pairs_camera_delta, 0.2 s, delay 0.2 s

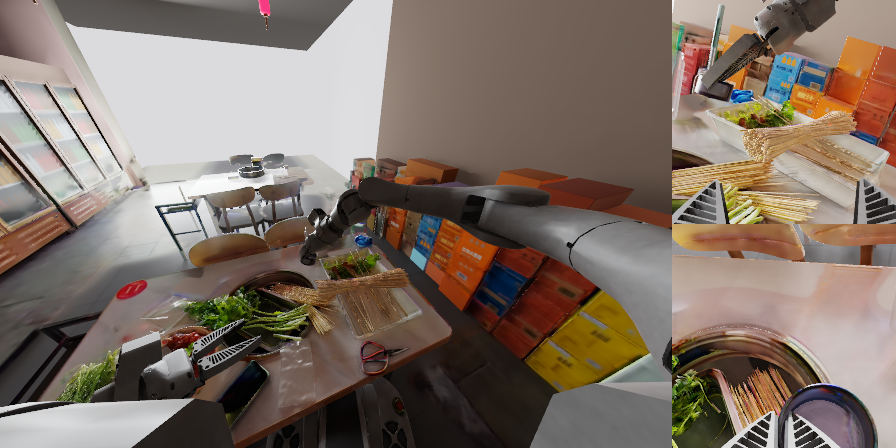R -129 129 742, -53 54 66, 73 -10 67, 5. L -221 271 468, 68 -16 72, 74 7 -67, 85. Base. Camera 664, 0 -86 -51

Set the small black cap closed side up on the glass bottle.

R: position x=+14 y=-4 z=-49 rotation rx=-19.9 ry=-5.4 rz=+20.1 grip=-5 | L: position x=+23 y=-44 z=+20 rotation rx=+4.9 ry=+8.0 rz=-9.4 grip=-1 | base forward=+0 left=+0 turn_left=+0.0
